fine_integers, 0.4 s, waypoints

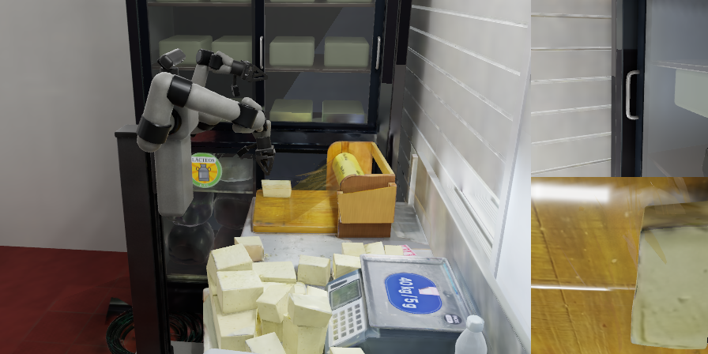R 288 265 146, 18 -14 -97, -1 99 -15, 89. L 245 435 494, 90 33 -29, -35 94 -1, 89. Camera 498 -1750 857, -10 93 -34, 99 11 0
28786,26482,14638,-421,29513,-2198,8903,24512,43470,49361,-3366,18424,2406,8908

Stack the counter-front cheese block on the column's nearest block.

36049,15853,10505,-1855,28528,-1296,9000,24437,43673,49349,-3361,18409,2394,8898
